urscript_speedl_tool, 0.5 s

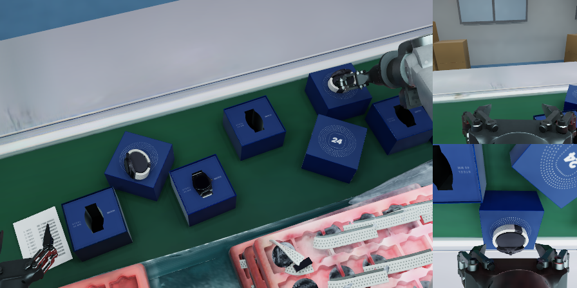R 340 901 734, -20 81 55, -94 -1 -34, 88. L -381 871 326, -15 29 94, 99 -1 16, 89. Camera 1036, 0 86 52, 100 0 0

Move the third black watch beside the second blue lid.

speedl(in_tool([0.000, -0.002, 0.088, -0.02, -0.01, -0.04]), a=5) # right
rq_move(110) # right
speedl(in_tool([0.014, 0.069, 0.051, -0.42, -0.18, 0.28]), a=5) # left
rq_move(0) # left
